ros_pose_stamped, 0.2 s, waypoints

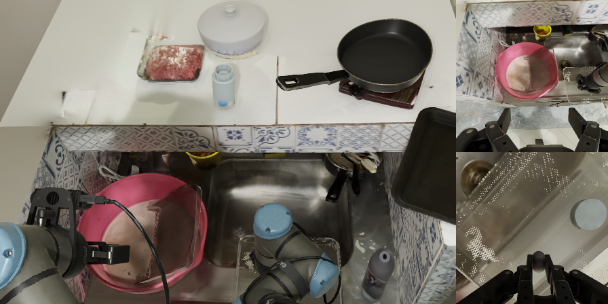R 509 47 24, 0 0 -100, -70 -71 0, 22. L 381 334 435, 49 -2 -87, -3 -100 1, 87. Camera 19 8 1169, 61 13 -78, 9 -99 -9
right_pose: {position: {x: 0.5089, y: 0.0469, z: 0.0241}, orientation: {x: 0.926, y: -0.378, z: -0.001, w: 0.000}}
right_gripper: {position: 0.0217}
left_pose: {position: {x: 0.3811, y: 0.3343, z: 0.4350}, orientation: {x: 0.967, y: -0.011, z: 0.254, w: 0.006}}
left_gripper: {position: 0.0869}

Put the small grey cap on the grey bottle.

right_pose: {position: {x: 0.5124, y: 0.0408, z: 0.0694}, orientation: {x: 0.938, y: -0.348, z: -0.001, w: 0.000}}
right_gripper: {position: 0.0000}
left_gripper: {position: 0.0876}
